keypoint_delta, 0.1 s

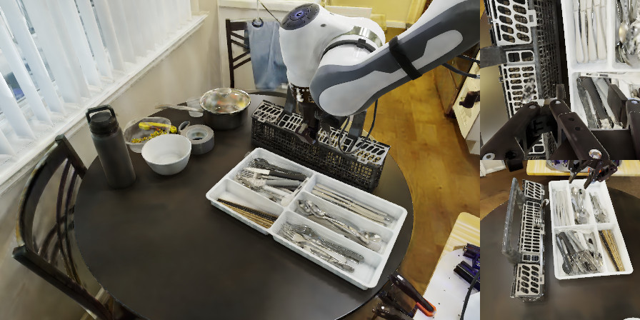R 197 490 675, 29 92 26, -62 38 -68, 48. Camera 742, -1 64 76, 100 1 0

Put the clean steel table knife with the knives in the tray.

R539500538470488538474492549
